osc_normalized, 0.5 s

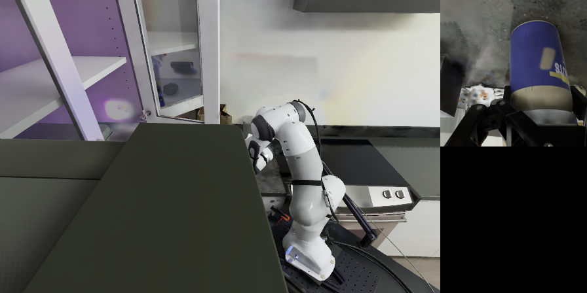R 618 -259 89, 60 -27 -75, 37 93 -4, 68. Camera -127 609 989, 59 -55 -59, -68 -73 0

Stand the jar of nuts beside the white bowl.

[0.007, 0.003, -0.003, 0.002, -0.011, -0.001, 0.37]
